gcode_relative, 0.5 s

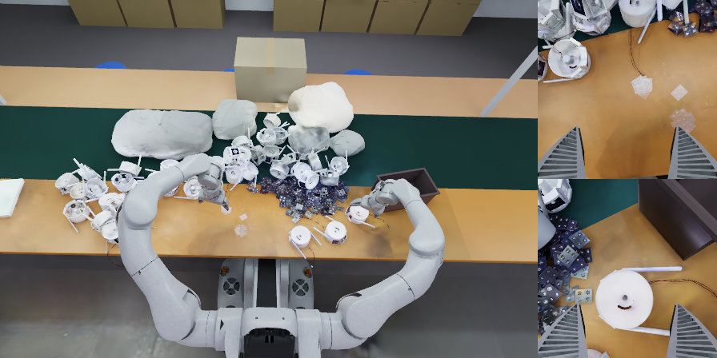R 582 -468 96, 26 -1 -97, -41 -91 -11, 119. L 541 250 191, 14 11 -98, -18 -98 -13, 118. Camera -92 16 1373, 55 -1 -83, 1 -100 2

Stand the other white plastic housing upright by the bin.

T1 G91 G1 X-5.3 Y-0.4 Z20.5 A0.0 B0.0 C0.0 S119.7
T2 G91 G1 X0.0 Y0.0 Z0.0 A0.0 B0.0 C0.0 S119.9
